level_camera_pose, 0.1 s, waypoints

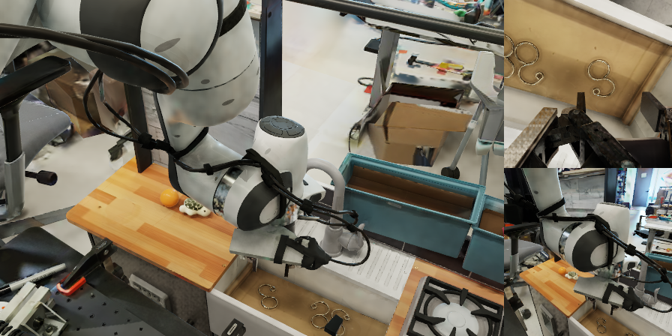R 37 747 578, -2 100 1, -98 -2 18, 59. Camera 882, 0 65 76, 100 0 0
R509687394498600501402498518059

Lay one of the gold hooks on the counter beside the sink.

R508701394495600501400495505058
